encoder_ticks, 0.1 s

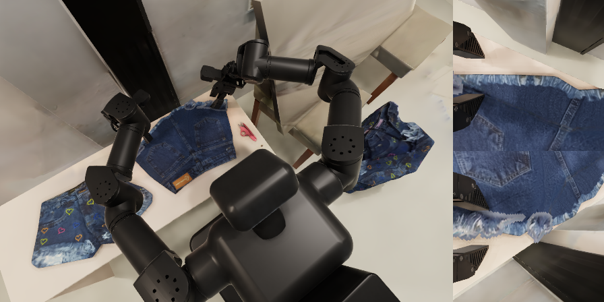R joints -66 -55 73 -97 -54 57 25, 529 -208 32, 23 34 -91, 82 -57 0, 51. L joints -75 13 -82 -55 -10 63 -80, 569 133 29, -2 6 -100, -94 -34 0, 51. Camera 36 84 1038, 25 -19 -95, -60 -80 0
1293,1423,2884,945,1434,2699,2333,51,1190,2201,1116,1418,1940,2764,1136,51

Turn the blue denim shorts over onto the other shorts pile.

1295,1425,2887,950,1439,2693,2335,50,1195,2197,1119,1424,1941,2758,1140,50
